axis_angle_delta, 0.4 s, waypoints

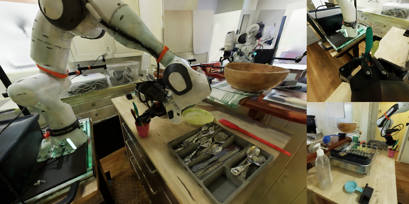R 335 -205 111, -58 59 -55, 72 69 -2, 14. Camera 182 -650 426, 42 79 -44, 87 -49 -5

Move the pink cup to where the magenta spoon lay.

position: 0.6 -0.1 -0.2; rotation: 0.06 -0.76 -0.64 1.4; gripper: 7.3
